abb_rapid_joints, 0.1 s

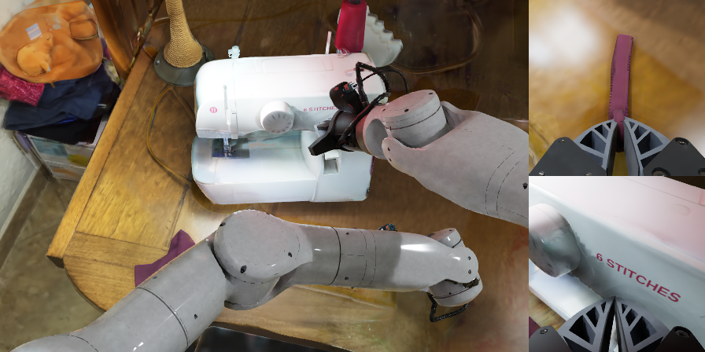R joints 29 -61 -43 -93 115 20 2, 541 9 243, 44 54 -71, 77 -64 -1, 0. L joints 20 -116 15 -46 -153 -31 83, 404 -150 17, 30 26 -92, 66 -75 0, 9. Camera -4 -6 1005, 49 11 -87, 22 -97 1
T_ROB_R: MoveAbsJ [28.9,-61.1,-42.8,-92.6,115.4,20.1,1.7], vmax, fine, tool0;
T_ROB_R: g_MoveTo 0.0;
T_ROB_L: MoveAbsJ [19.8,-115.5,15.0,-46.3,-152.8,-30.9,83.3], vmax, fine, tool0;
T_ROB_L: g_MoveTo 9.4;

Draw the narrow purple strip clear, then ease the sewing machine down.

T_ROB_R: MoveAbsJ [28.8,-61.1,-42.9,-92.3,115.3,19.9,1.2], vmax, fine, tool0;
T_ROB_L: MoveAbsJ [19.9,-115.8,15.1,-46.0,-152.8,-30.9,83.6], vmax, fine, tool0;
T_ROB_L: g_MoveTo 0.0;
